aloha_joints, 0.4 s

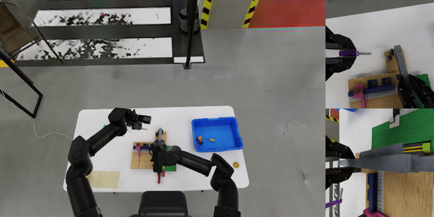R joints -56 -19 74 -92 76 -18 79, 498 22 109, 57 -1 -82, 2 100 0, 18. L joints -84 32 -92 -71 7 26 -62, 592 156 146, 16 -17 -97, -97 16 -19, 13. Camera 55 -30 1339, 49 2 -87, 1 -100 -2
[-1.458, 0.562, -1.605, -1.233, 0.117, 0.446, -1.077, 0.13, -0.974, -0.330, 1.295, -1.603, 1.321, -0.320, 1.373, 0.17]

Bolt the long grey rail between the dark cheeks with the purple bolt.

[-1.400, 0.211, -1.552, -0.625, 0.231, 0.301, -1.212, 0.00, -0.974, -0.330, 1.295, -1.603, 1.321, -0.320, 1.373, 0.00]
